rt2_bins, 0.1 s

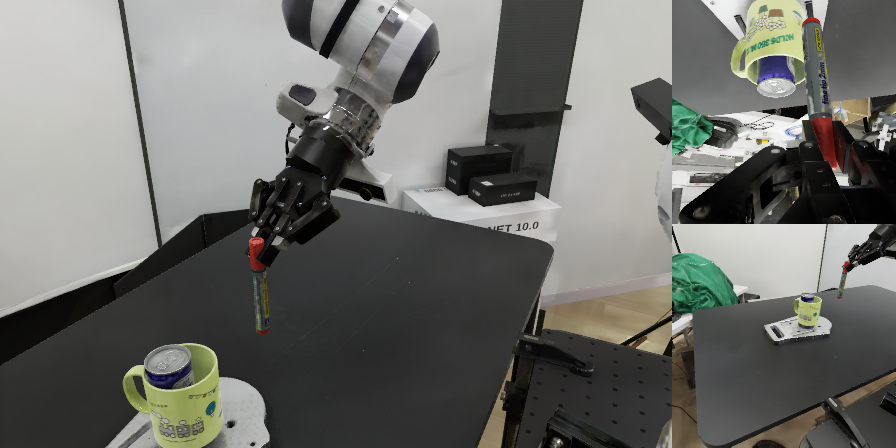R 472 -74 255, 20 72 -67, -96 28 2, 17. Camera 155 371 540, 40 -82 -42, -90 -44 0

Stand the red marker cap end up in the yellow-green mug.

0 134 135 131 128 128 128 254
